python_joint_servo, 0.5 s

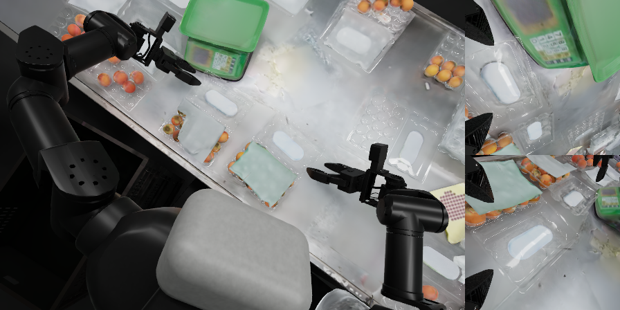R joints -39 -38 43 -87 -43 61 48, 429 -94 85, -4 73 -68, 69 -47 -55, 92. L joints -51 73 -79 -65 80 25 -55, 427 411 88, 32 -71 -62, -41 -70 59, 92. Camera 146 31 1002, 15 12 -98, 63 -78 0
right.servo_j([-0.677, -0.670, 0.758, -1.517, -0.745, 1.064, 0.832])
right.gripper.move(0.092)
left.servo_j([-0.882, 1.273, -1.385, -1.138, 1.394, 0.430, -0.957])
left.gripper.move(0.092)

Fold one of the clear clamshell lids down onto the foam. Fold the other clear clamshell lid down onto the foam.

right.servo_j([-0.678, -0.633, 0.761, -1.440, -0.748, 1.068, 0.839])
left.servo_j([-0.859, 1.263, -1.379, -1.141, 1.485, 0.485, -0.860])
